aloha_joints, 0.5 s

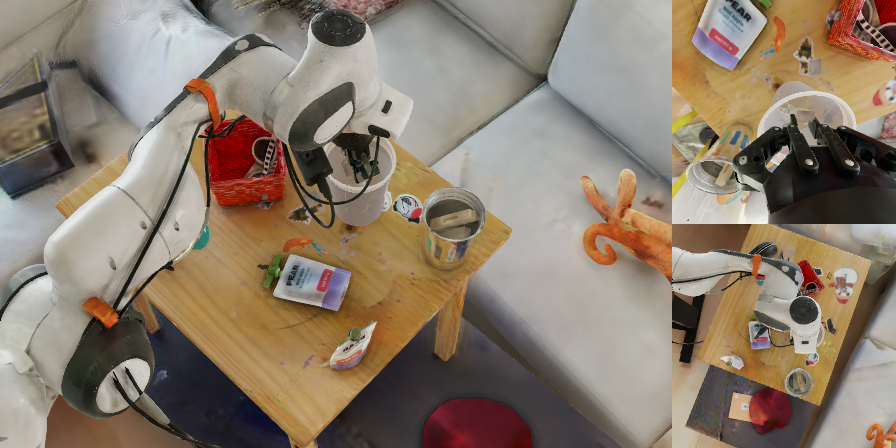R joints 11 39 -23 -58 13 101 26, 762 -47 107, 10 -4 -99, 54 84 2, 25. Camera 134 -441 1180, 42 29 -86, 57 -82 0
[0.187, 0.682, -0.400, -1.016, 0.220, 1.768, 0.455, 0.28]

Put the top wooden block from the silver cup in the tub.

[0.188, 0.711, -0.421, -0.993, 0.244, 1.773, 0.461, 0.45]
